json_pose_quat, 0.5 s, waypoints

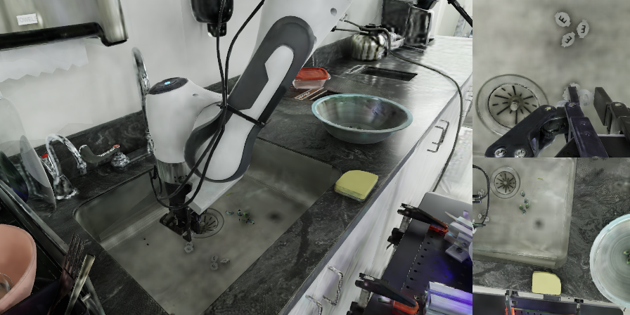R 576 247 76, 2 -2 -100, 2 100 -2, 21. Camera 193 590 572, 50 -69 -52, -82 -57 -3
{"arm": {"position": [0.576, 0.247, 0.076], "rotation": [0.008, 0.008, 1.000, -0.008], "gripper": 0.021}}

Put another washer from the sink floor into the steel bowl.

{"arm": {"position": [0.498, 0.072, 0.214], "rotation": [0.000, 0.068, 0.998, 0.000], "gripper": 0.000}}
